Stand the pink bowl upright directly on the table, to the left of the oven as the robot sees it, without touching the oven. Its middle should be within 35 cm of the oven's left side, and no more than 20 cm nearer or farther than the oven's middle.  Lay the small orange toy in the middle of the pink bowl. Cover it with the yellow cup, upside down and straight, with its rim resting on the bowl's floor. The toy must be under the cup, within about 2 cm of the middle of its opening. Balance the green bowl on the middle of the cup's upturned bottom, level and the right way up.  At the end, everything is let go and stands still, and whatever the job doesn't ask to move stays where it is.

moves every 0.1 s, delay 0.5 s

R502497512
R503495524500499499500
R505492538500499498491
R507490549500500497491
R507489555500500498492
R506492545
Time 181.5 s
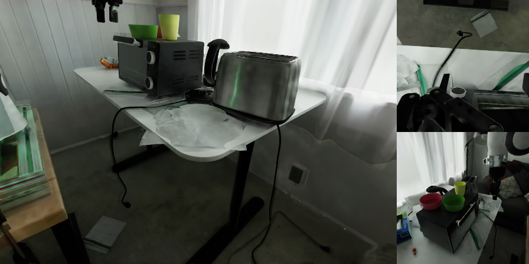C529 R431502414491599489430502571087e356398342

R507492545500501499494
R508492547500501499494
R509491552500501498494
R507492544
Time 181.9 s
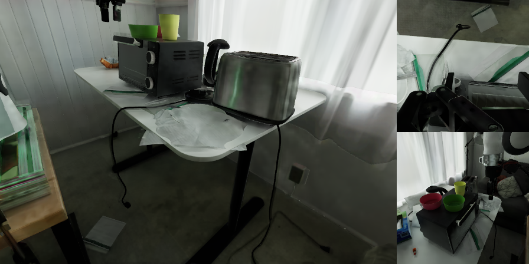C529 R432500424496599489428505569078e360397345

R508493546499501499494
R510493547499501498494
R511492551499500497500
R510493543498500497500
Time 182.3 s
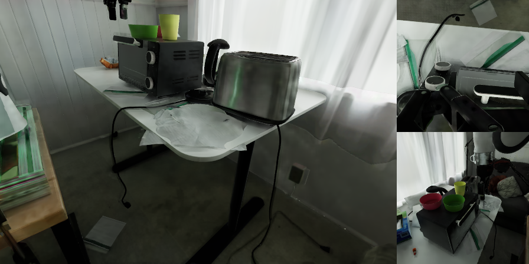C529 R433498436497599489428505569072e365396352

R510494544498500497495
R511494546498500497495
R511493550498500497495
R510493541498501498500
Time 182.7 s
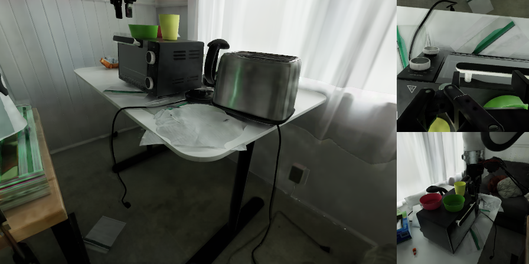C529 R435496448499600490427506568066e371395359

R510494542498501498494
R510494543497501497494
R510493548497500497495
R508494540497500498500
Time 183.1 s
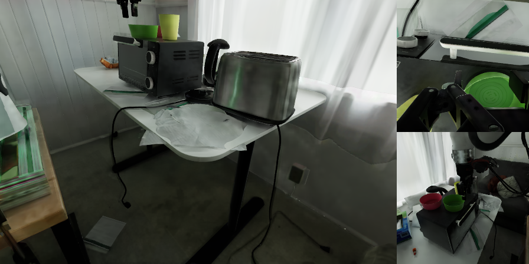C529 R436495461502600491427508567061e377396366

R508494542497500498494
R510495543497501498494
R510494548497501497495
R509495541497501498500
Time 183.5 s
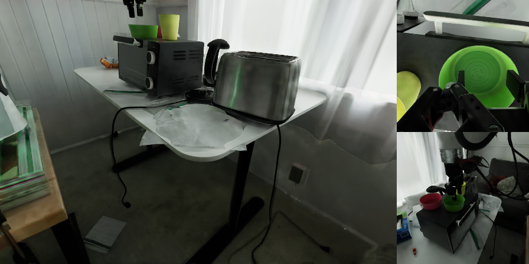C529 R438494473505600491426509567055e383398374

R509496542497501497494
R509496541497501497494
R509496540498501497495
R508496537498501498500
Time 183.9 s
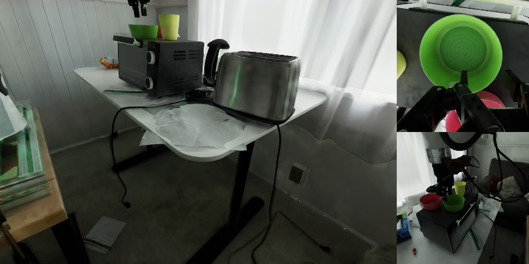C529 R440493485507599491426511566049e389401382

R508496530498501498500
R507496525498501498500
R506496520498502498500
R505496517498502499500
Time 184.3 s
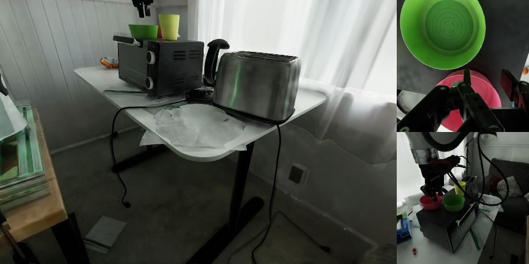C529 R441493496509599491425513565042e394405390

R505495514498502499500
R505495513498501498500
R505495512498501498500
R504496512497501498500
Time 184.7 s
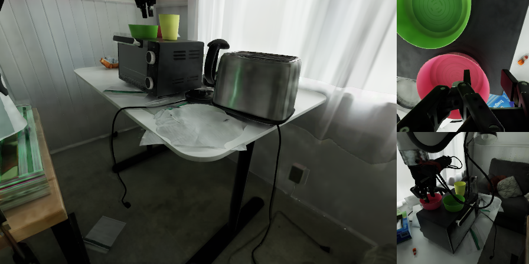C529 R443493503510599491425514565042e397409396

R503496510497502498500
R503497507498502499500
R503497505
R504496502
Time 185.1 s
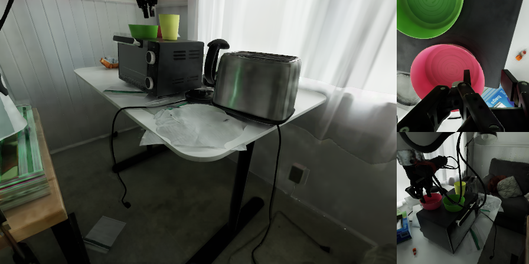C529 R443493507511599491425514565042e399412399

R503495501
R503495500
R502496501
R501498501
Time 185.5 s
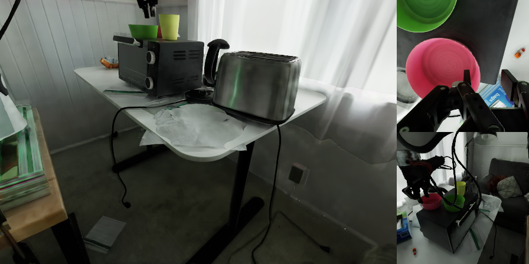C529 R443493509511599491425514565042e399414401

hold
hold
hold
hold
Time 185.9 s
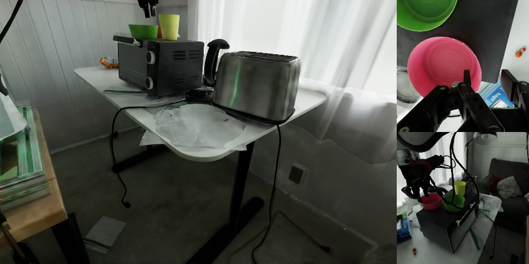C529 R444492509511599490426515565042e400414402

hold
hold
R505507503500500500492
R509515506500500500492
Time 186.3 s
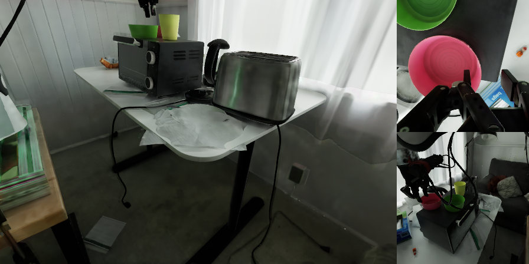C529 R444492510512599489426516566042e400415403

R511527506500500500493
R512536505
R510536505
R508533503
R505525501
R503518499
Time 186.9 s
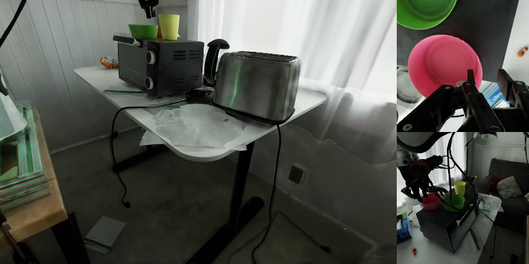C529 R445495510512599488426517566034e401416404

R502511498
R502507498
R501505498
R501504498
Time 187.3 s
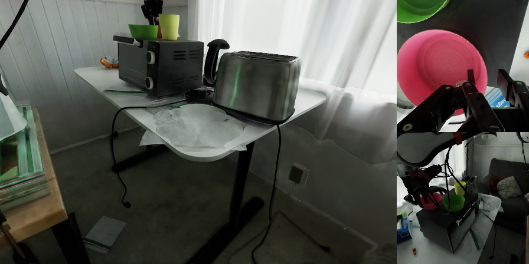C529 R448505511511599487426517565034e403419406

R501504498
R501503498
R502503498502500499466
R501502497501500499466
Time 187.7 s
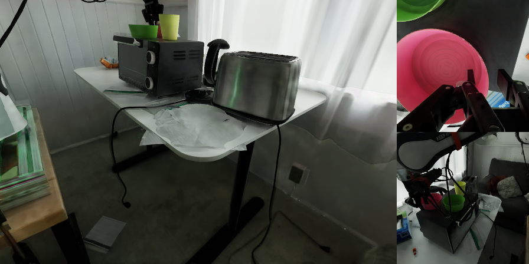C529 R448507511511599487426517565034e403420407

R501500496501500499468
R500498496501500499477
R500496496500500500487
R499497497
hold
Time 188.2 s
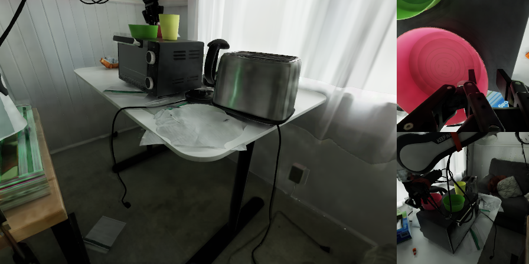C529 R448508511511599488426516565022e403420407

hold
hold
hold
R500500502
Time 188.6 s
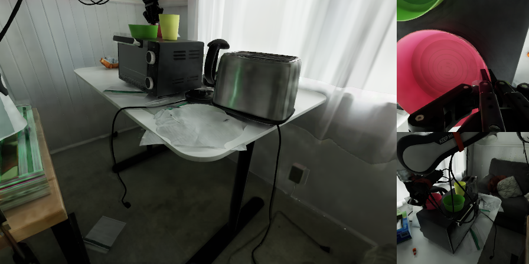C529 R448508510512599489426517566002e403419406

R500500502
R500500502
R500491502
R500482502
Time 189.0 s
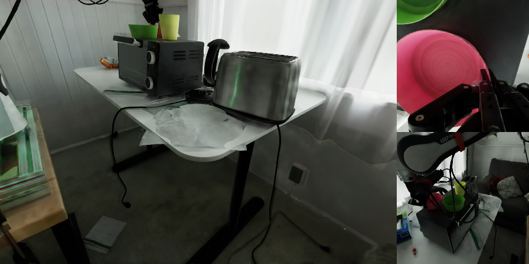C529 R448508510512599489426517566002e402418405

R499474502
R498468501
R497475501
R496483500
R495492500
R495497500
R495498501
R495498501
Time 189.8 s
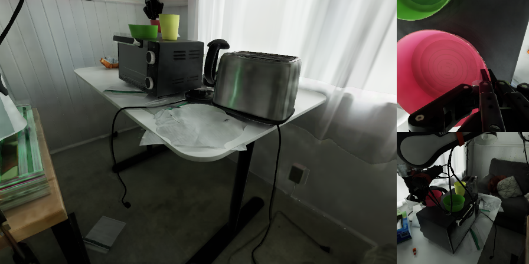C529 R449501510513599489427517567002e402418405

R495498502
R497499502
R498500502
hold
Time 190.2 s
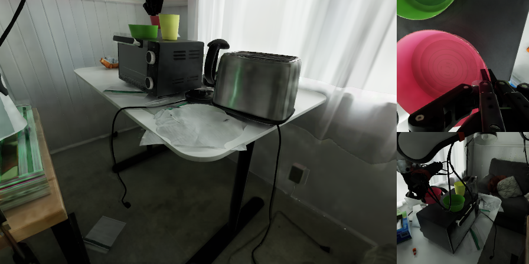C529 R449500510513598489427517567002e402417405

R500501502
R501502501
R501502501
R501502501
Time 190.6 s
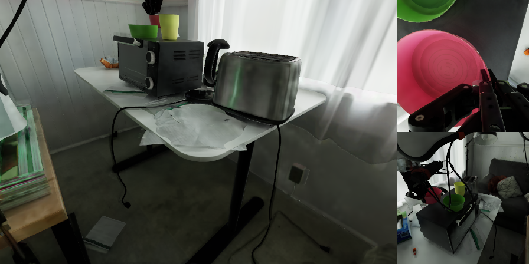C529 R448499510512599489426516566002e402417405

hold
hold
hold
hold
hold
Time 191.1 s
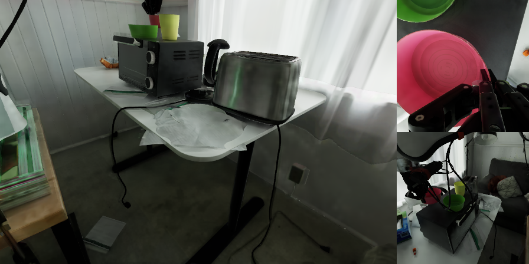C529 R448499510511599489426516565002e402417405

R490498506
R480498513
R469498520
R461499525
R459500527500502499497
R470500521
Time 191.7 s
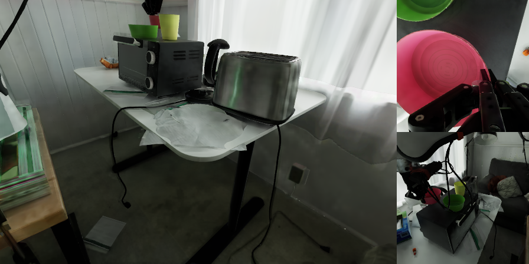C529 R448499511511599489426516565002e401418406

R472503520500503498498
R472505520500503498498
R468506522500503498498
R474506518500503498498
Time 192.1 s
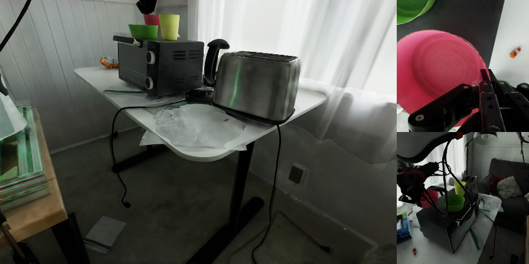C529 R437498517511599489424516563002e399419409

R473509518500503497498
R473513518500503497498
R470516519500503497498
R477513516500502496497
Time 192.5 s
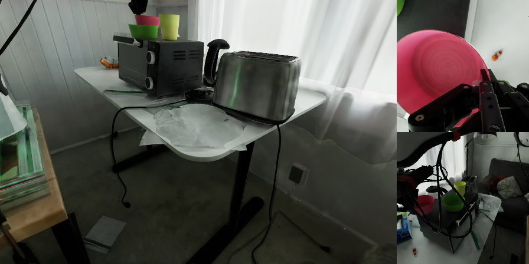C529 R426499523511599489424515563002e396422413

R477518514500502496498
R477523512500503496498
R475528512501503496498
R481523511501503496498
